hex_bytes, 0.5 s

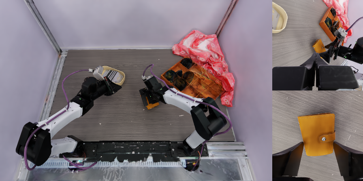R 76 914 444, -20 87 45, 93 2 38, 78. L -110 789 469, 62 35 71, 67 -70 -24, 0. Camera 966, -1 87 49, 100 2 0

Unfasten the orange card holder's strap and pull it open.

81983F7D79B68935879405F47B199F82775E790FFF
